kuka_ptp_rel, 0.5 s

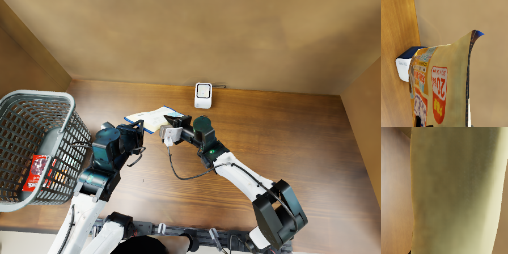R joints 39 99 63 26 -21 -59, 376 120 265, 50 85 -15, 57 -19 80, 25. L joints -10 52 53 -24 -1 -91, 325 195 312, 91 -15 -40, 39 -6 92, 19. Camera 16 -3 900, 47 4 -88, 8 -100 0

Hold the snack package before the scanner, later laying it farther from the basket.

R: PTP_REL {A1 0.03, A2 0.05, A3 0.29, A4 -0.46, A5 0.20, A6 0.28}
R: GRIP(0.0)
L: PTP_REL {A1 0.00, A2 0.12, A3 0.12, A4 0.03, A5 -0.04, A6 0.09}
L: GRIP(64.1)
